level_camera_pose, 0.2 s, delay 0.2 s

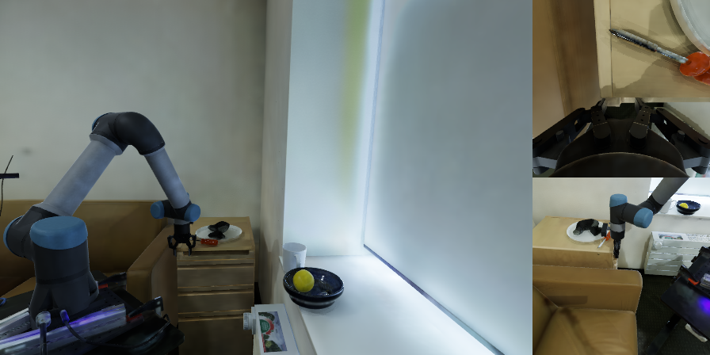R -407 543 1240, 0 100 0, 99 0 13, 56. Camera 527, 0 13 99, 100 -1 0
R398636560500600500599500513056

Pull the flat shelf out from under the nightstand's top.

R400635557500600500599500513056
